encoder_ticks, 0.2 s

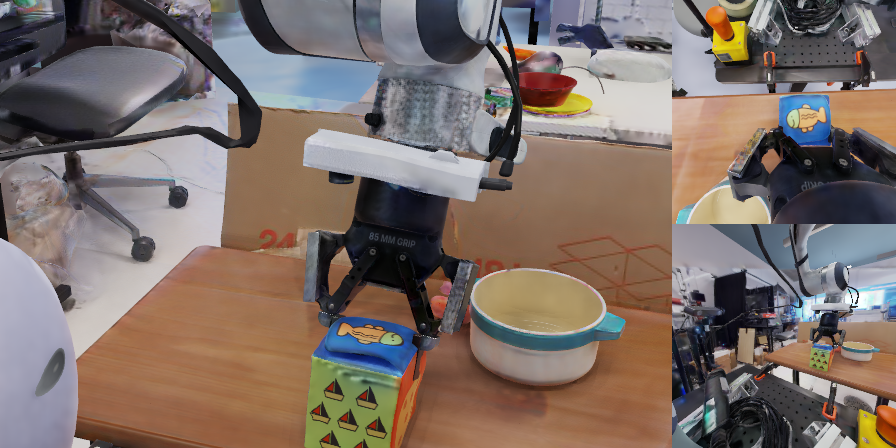R joints -1 27 -6 -116 2 116 -8, 472 -51 60, -45 4 -89, -1 100 5, 67. Camera -117 -242 467, 85 32 -42, 35 -94 0
2037,2354,1981,728,2070,3370,1951,67

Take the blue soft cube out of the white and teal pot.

2037,2354,1982,728,2073,3371,1950,27
